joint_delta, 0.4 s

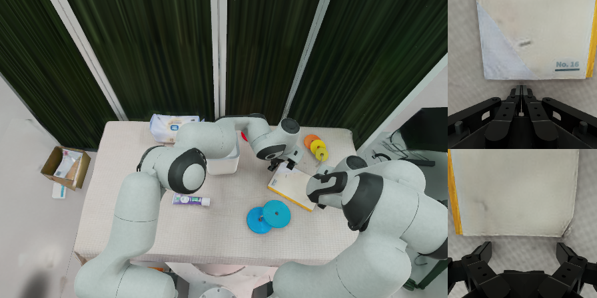R joints -32 20 9 -146 -12 165 -118, 415 -408 13, 0 0 -100, 87 -48 0, 85. L joints -7 58 -41 -87 45 127 11, 538 -193 22, 0 0 -100, -88 48 0, 1. Camera -22 4 1163, 48 3 -88, 8 -100 1

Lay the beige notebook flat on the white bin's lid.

R513510496506495506514501 L493507502505503503495499
